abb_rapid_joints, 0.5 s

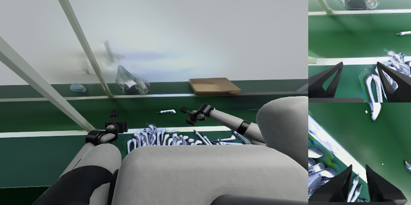R joints -12 54 -37 -114 15 58 -19, 451 -225 83, 26 11 -96, 75 -66 12, 35. L joints 48 52 33 -149 61 46 20, 381 293 165, 70 1 -71, 1 -100 -1, 89. Torso joints 709. Base. Camera 65 58 701, 70 0 -71, -1 -100 -1
T_ROB_R: MoveAbsJ [-12.3,54.5,-36.9,-114.3,14.6,58.5,-19.4], vmax, fine, tool0;
T_ROB_R: g_MoveTo 34.7;
T_ROB_L: MoveAbsJ [48.1,51.7,32.8,-149.1,61.1,46.1,19.7], vmax, fine, tool0;
T_ROB_L: g_MoveTo 89.2;
Set_torso [709.2];
Set_base [0.0,0.0,0.0];

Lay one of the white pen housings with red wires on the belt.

T_ROB_R: MoveAbsJ [-1.3,62.3,-24.3,-120.8,32.0,60.9,-10.0], vmax, fine, tool0;
T_ROB_R: g_MoveTo 36.5;
Set_base [-0.3,-0.2,0.0];
